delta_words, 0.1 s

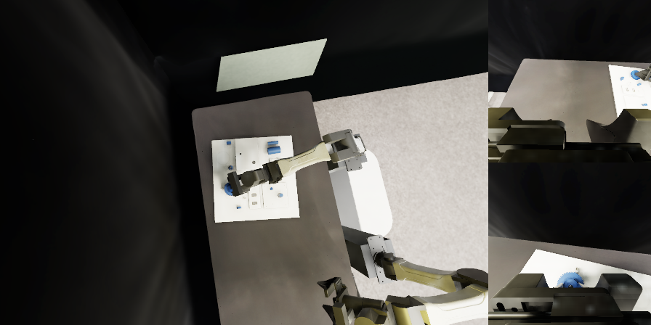R -67 1010 46, -80 53 -27, -31 1 95, 29. L 258 835 -322, -73 67 -13, -19 -2 98, 73. Camera 1058, -1 99 16, 100 1 0

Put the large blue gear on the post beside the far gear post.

R left 1 down 3 near 2 tipaway 0 close 29 L right 0 tipaway 0
